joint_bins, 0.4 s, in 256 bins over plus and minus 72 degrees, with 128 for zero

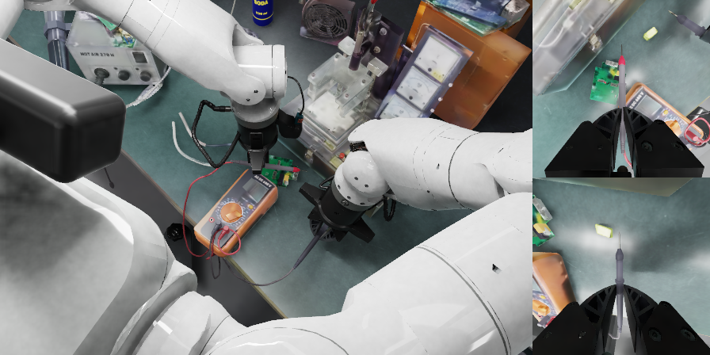R joints 6 -60 -54 -94 172 25 -31, 314 -130 56, -20 16 -97, -12 -98 -14, 10. L joints -1 -73 36 -88 -107 52 10, 383 39 81, -1 -4 -100, -87 -50 3, 10. Camera -3 -201 860, 41 24 -88, 50 -86 0

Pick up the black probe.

122 136 139 121 129 110 113 0 125 140 133 108 97 103 164 0
